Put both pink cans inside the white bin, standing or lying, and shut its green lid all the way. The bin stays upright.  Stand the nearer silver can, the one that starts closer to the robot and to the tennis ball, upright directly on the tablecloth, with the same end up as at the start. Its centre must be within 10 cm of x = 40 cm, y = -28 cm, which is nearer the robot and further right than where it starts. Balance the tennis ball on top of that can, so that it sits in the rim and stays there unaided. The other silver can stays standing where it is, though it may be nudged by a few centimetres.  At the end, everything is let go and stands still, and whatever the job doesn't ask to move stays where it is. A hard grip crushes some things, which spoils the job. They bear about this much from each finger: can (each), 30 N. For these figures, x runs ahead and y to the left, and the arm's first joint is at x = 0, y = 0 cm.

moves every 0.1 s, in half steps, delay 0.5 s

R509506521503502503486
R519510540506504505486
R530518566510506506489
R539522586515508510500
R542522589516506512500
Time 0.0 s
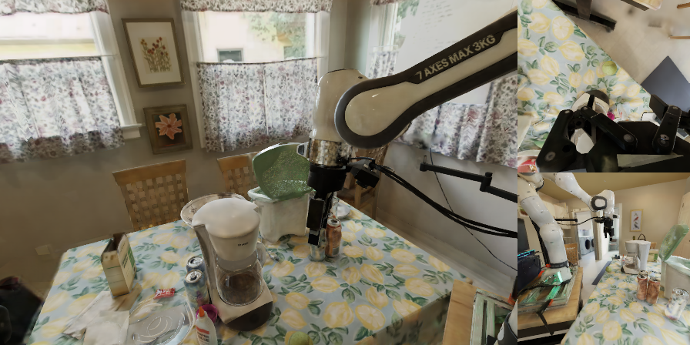C522 R526591366487598485459481411088e634490319

R545520592516506512500
R546518590516506512500
R548518591518506513500
R536512568515504510500
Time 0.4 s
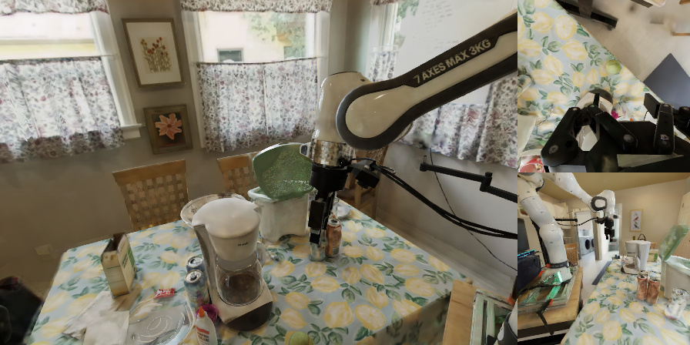C522 R528593371485598487457482411074e634490319

R538512567516504509500
R537514571518504510500
R542516583519506511500
R536514568515504507500
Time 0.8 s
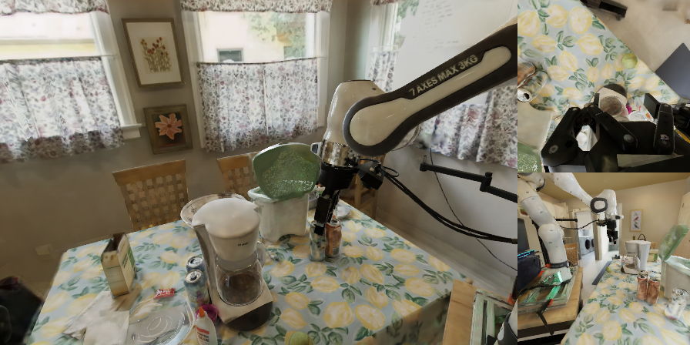C522 R534597384480598494454485413074e635490319

R538516572515504507500
R536518578515504507500
R539522589516506509500
R534520571513504506500
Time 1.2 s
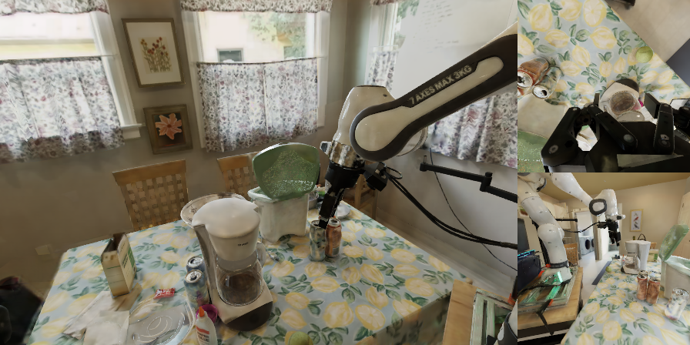C522 R539600394475597501451488413074e635490320

R534522574515506507500
R533522578515506507500
R538524588515506510500
R529520570512504508500
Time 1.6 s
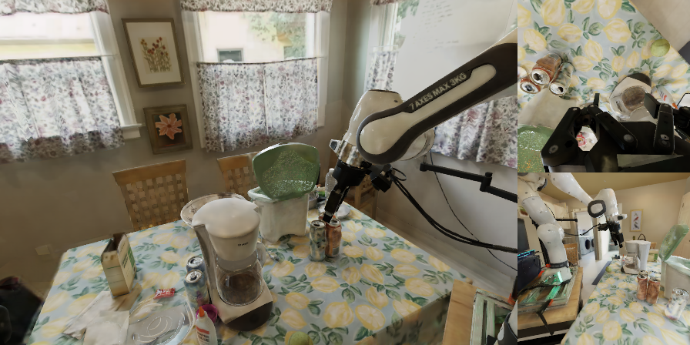C522 R544602404471595508449491415074e635490321

R530524573512504508500
R525526575513504509500
R528530584513506509500
R521524568510504506500
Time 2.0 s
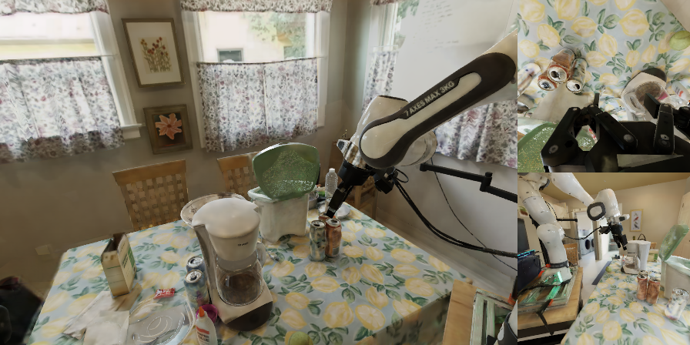C522 R548604413469594514446494416074e633490324

R520530572510502503500
R517536578510502503500
R521542586510502503500
R517536575510502501500
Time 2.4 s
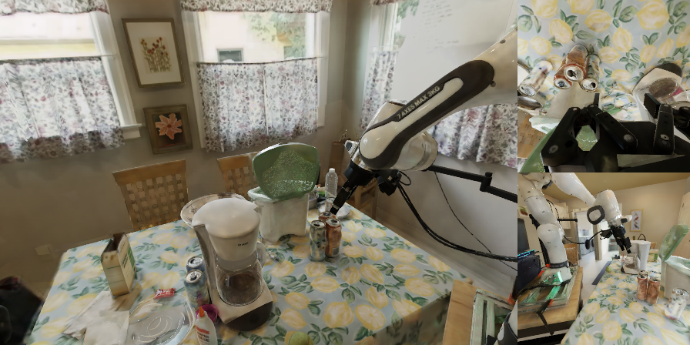C522 R555608425465591520443496418074e631489329

R517536572510500498500
R512534566508500497500
R510532562508500497500
R510530556507500495500
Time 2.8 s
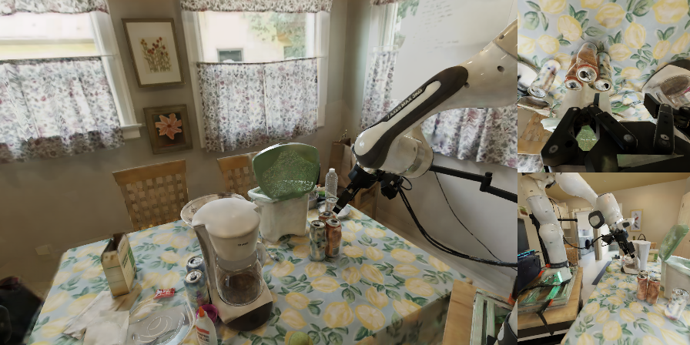C522 R559613433462589524441496419074e627490336

R504526548505498497500
R500518537
R498514533
R498512530
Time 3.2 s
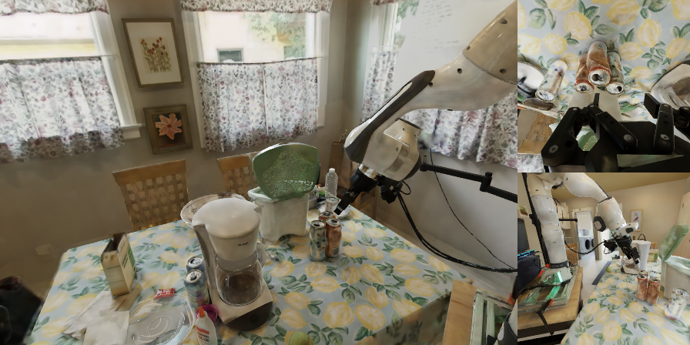C522 R562619441461588526440497420074e619491342

R498510527
R501510527
R501512527
R502508525
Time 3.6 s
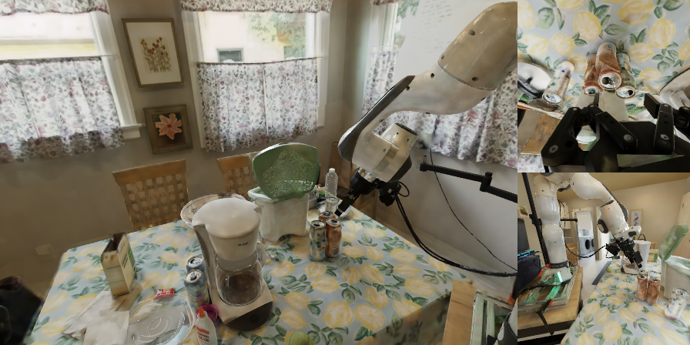C522 R564623445463588528440500420074e611492345

R500504521
R499500520
R497498516
R497496516
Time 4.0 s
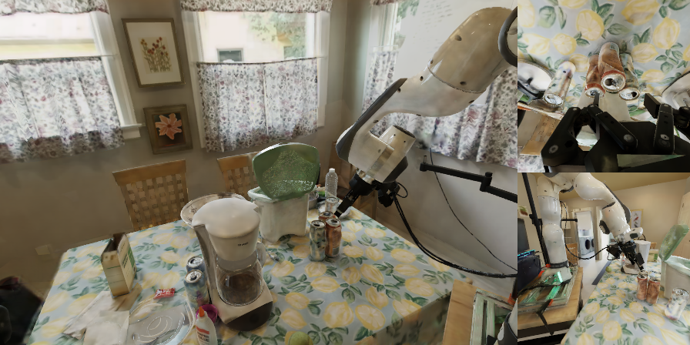C522 R565625447463588528440500420074e607493347

R498496514
R500496513
R499498510
R499500504
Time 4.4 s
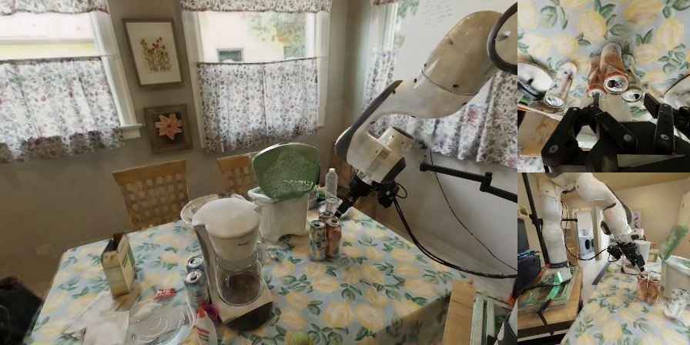C522 R565626448463589528440501420074e605494348

hold
hold
hold
hold
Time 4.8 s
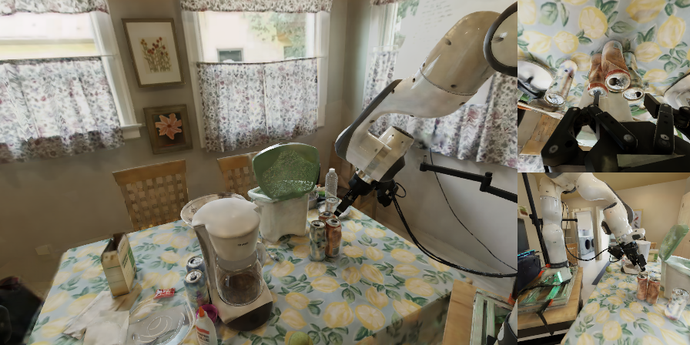C522 R565626450462588529440500420074e605494348

hold
R492516503
R485536508500502500500
R481554513
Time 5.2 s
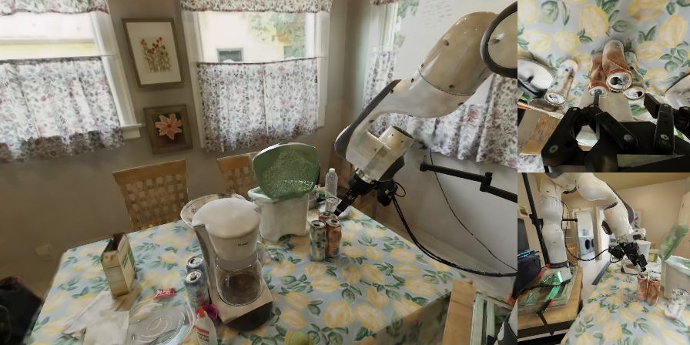C522 R565626450462588529441500420074e604495349

R480566517
R486558517
R490554518
R493544518
R494538516
R497530513
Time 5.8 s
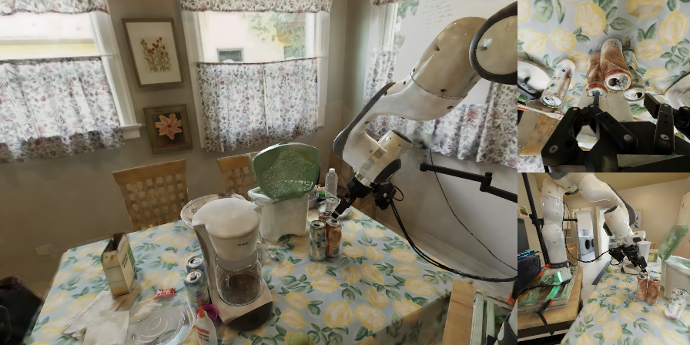C522 R563629450460587529440499420074e600496350

R498520509
R498518506
R497516503
R496518502
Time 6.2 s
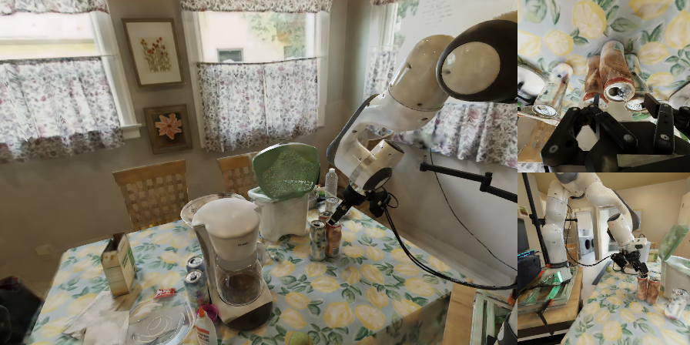C522 R561637452462588528440500420074e592500354

R497520500
R499518502
R500512503
R500508503
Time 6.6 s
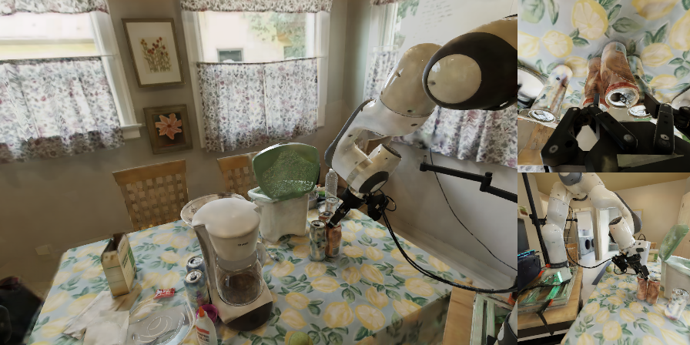C522 R560640453462588529440500420074e589503356

R500504503
hold
hold
hold
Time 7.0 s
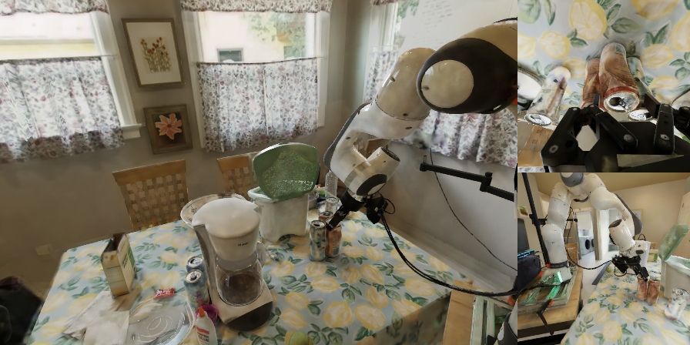C522 R560643453462588529440500420074e587504357

R502500501500502500483
R503498500500502500483
R503498500500502500487
hold
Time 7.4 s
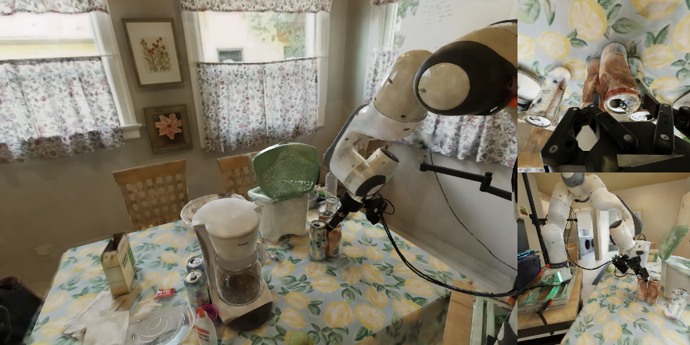C522 R559643453462588529440500420074e587505357

hold
hold
hold
hold
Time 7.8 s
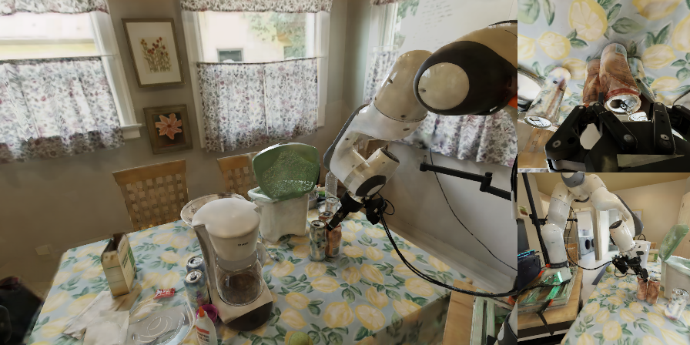C522 R560644453462588529440500420062e587505358

hold
hold
hold
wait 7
R500498497500500500506
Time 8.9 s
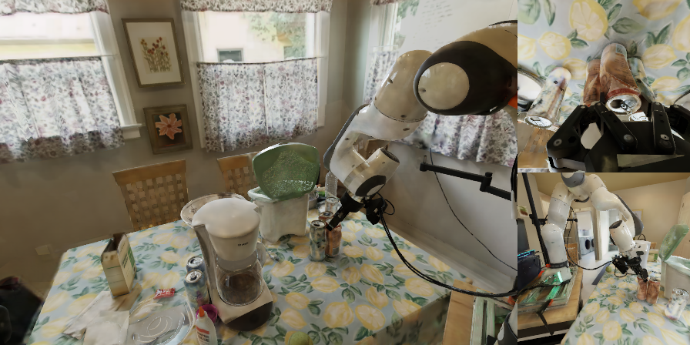C522 R560644453462588529440500420058e587505358

R500498497500500500506
R500498497
R500500497
hold
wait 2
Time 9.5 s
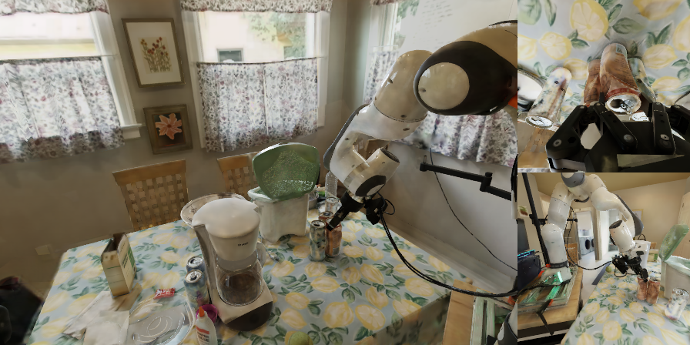C522 R560644453462588529439500420062e587505358

hold
hold
hold
R498500499500500500493
R498500499500500500493
R498500499500500500495
R500500500
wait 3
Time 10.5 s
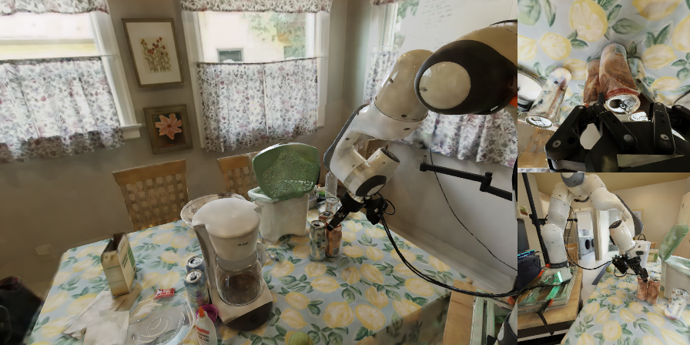C522 R560644453462588529439500420060e587504358

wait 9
R507480495
R513458490
R531432492498492499500
R545412497496484499500
R567394511494472498500
R580382521492464501500
R576378534492458503500
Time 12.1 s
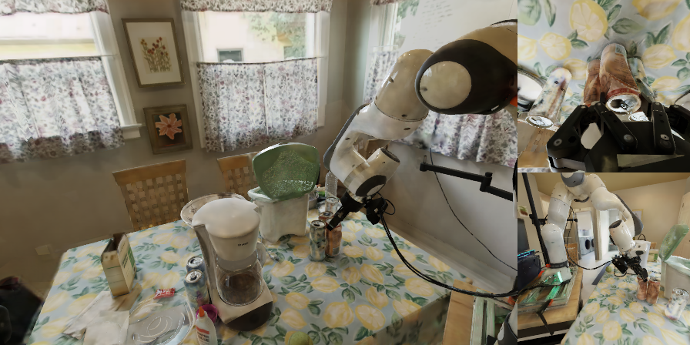C522 R560643453463588529439500421058e588504357

R571376546492456506500
R552376568495456509500
R535380588498454511500
R513388604501454514500
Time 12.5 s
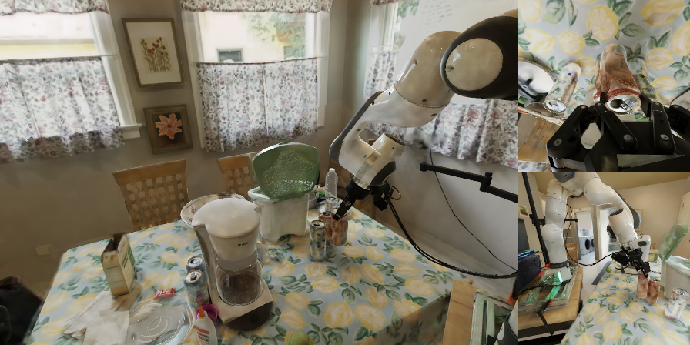C522 R567632456465590526446503416058e597499354

R499400615502452513500
R484416626503454515500
R469430634501454517500
R455446638501454520500
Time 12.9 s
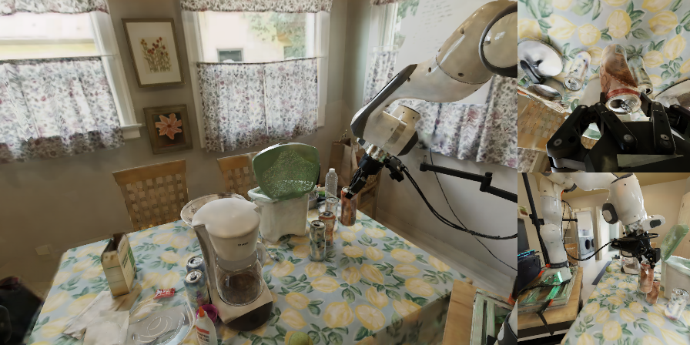C522 R577613463457588517463500407058e609494352

R447456642500454521500
R452474623498460517500
R462492599497466513500
R472504576496472507500
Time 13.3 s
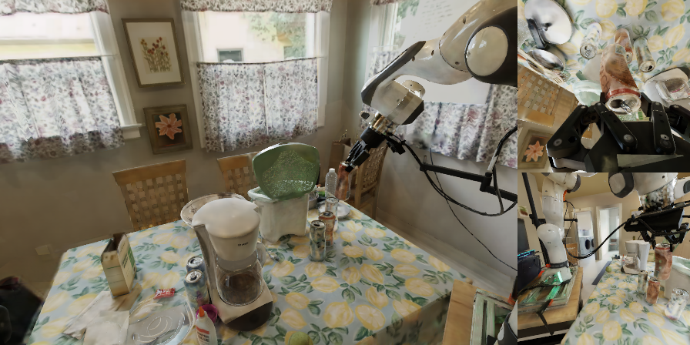C522 R576592477444582511481500402058e609497358

R479508558496476505500
R483506544496478505500
R491508532496482505500
R495510525495486503500
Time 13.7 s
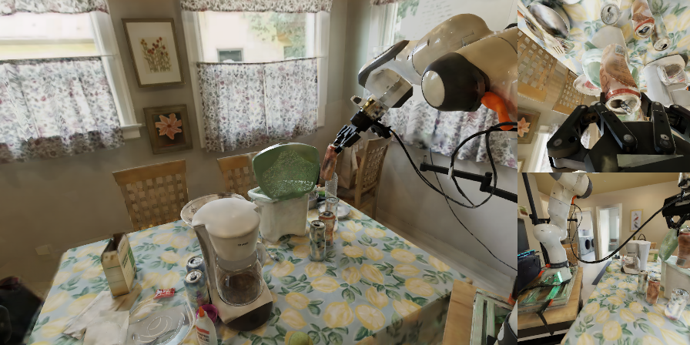C522 R569580494433574503497501400058e604508374

R496512520495488503500
R494512519492488503500
R493512518492488503500
R494512516492488503500
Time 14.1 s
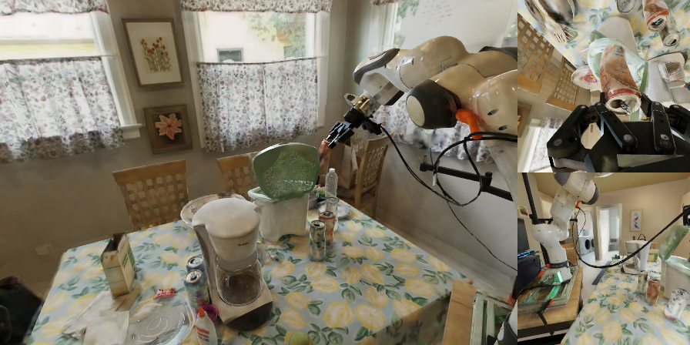C522 R565578502430571498506502400058e605517384

R498516514493490502500
R501518508493492502500
R503520503492494501500
R504520498492494501500
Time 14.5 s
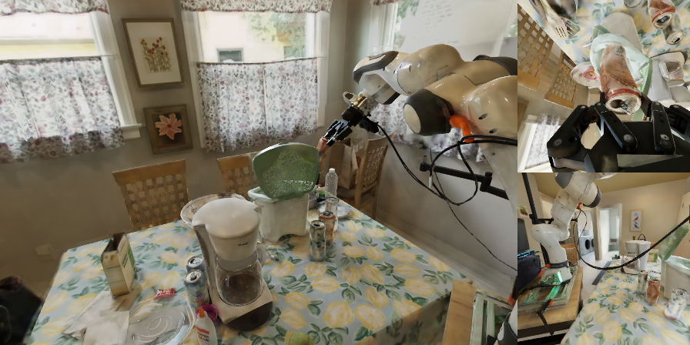C522 R564576505428570496509503400058e606522389

R503520497492494501500
R504520495492494501500
R503518500494494500500
R502510501
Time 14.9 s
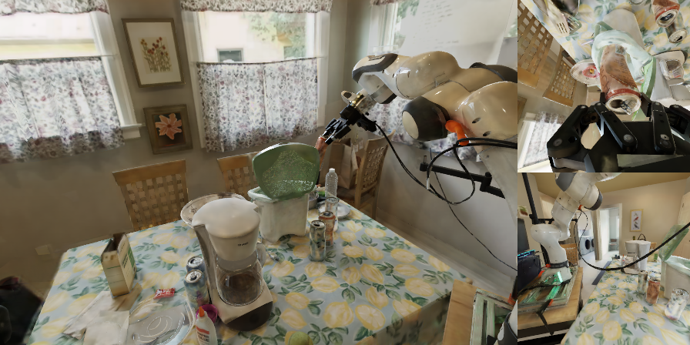C522 R563575507428569495511504401058e607525392

R496500502
R494492500
R494490500
R498492499
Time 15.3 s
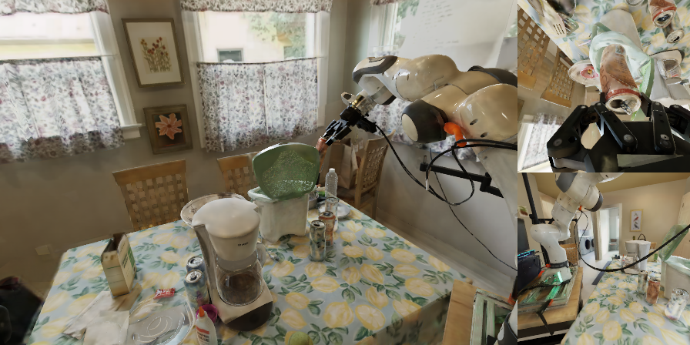C522 R563577506428568492512501401058e608527393

hold
R503502497
R503502497
R503502497
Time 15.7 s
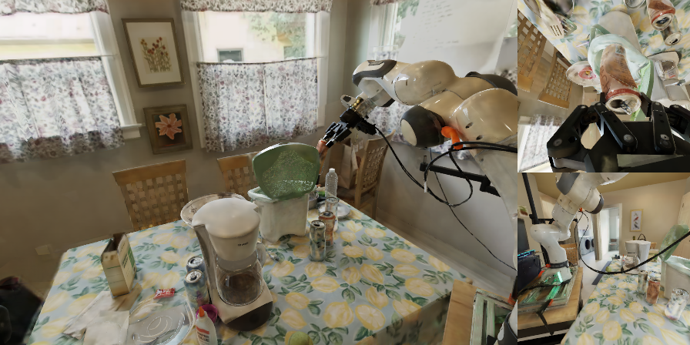C522 R563579507428568490514500401058e609530395

R503502497
R503502497
R503502497
R503502497
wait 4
R500496497
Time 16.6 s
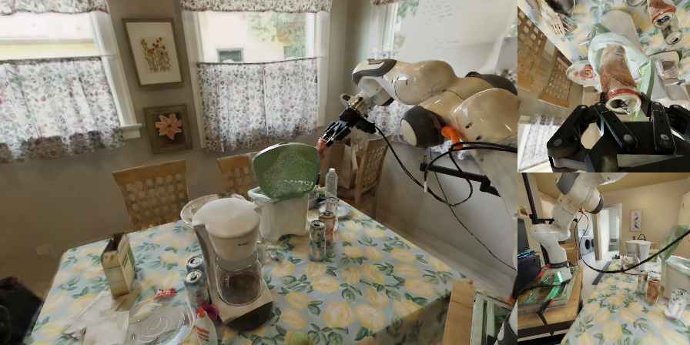C522 R563578507428568490514500401058e609530395

hold
hold
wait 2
R497504500
R497504500
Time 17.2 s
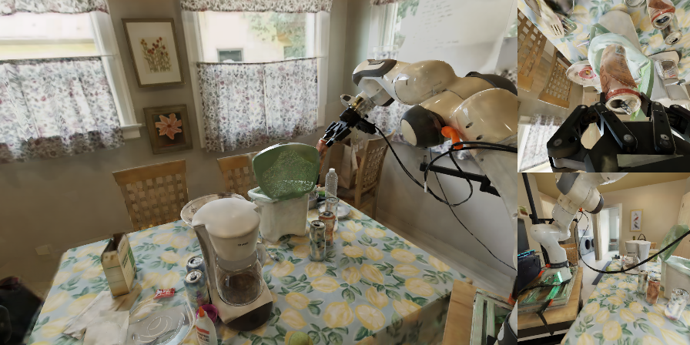C522 R563578507428568490514500401058e609530395

hold
hold
R502502504
R502500504
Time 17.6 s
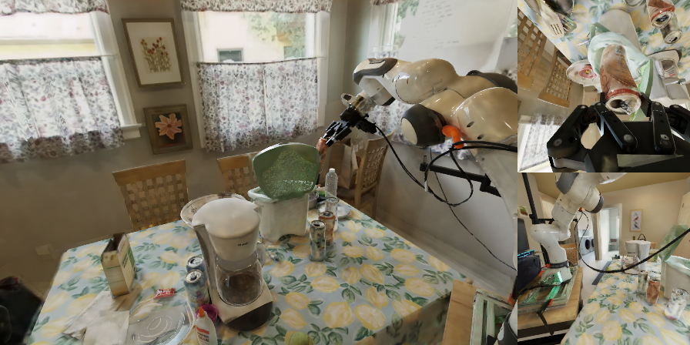C522 R563577507427568490513500401058e609530394

R502500504
R485502508500500506500
R465504513499500510500
R440516517496498520500
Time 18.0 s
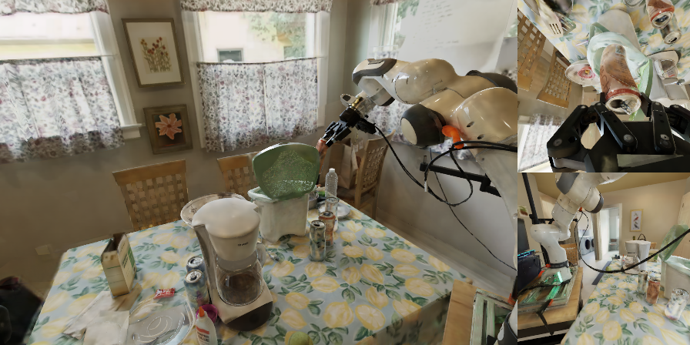C522 R563578506428568489514500401058e609530394

R419528523495496527500
R420552526492496528500
R428570528495496525500
R440574527495496522500
R445576524497496516500
R446574520500496513500
R453566518501496508500
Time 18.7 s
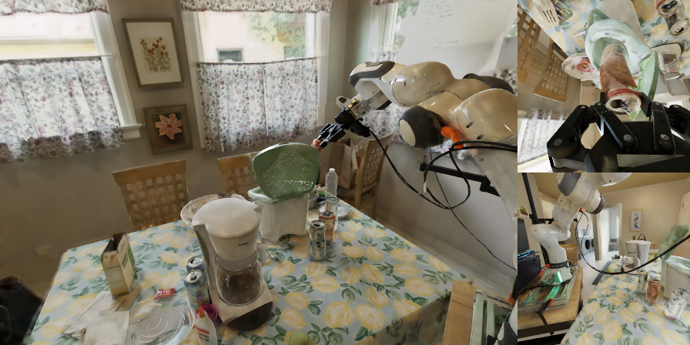C522 R555579506423563487516499401058e608532396

R449566514502496504500
R444568510503496500500
R445564508504498498500
R438568502505496491500
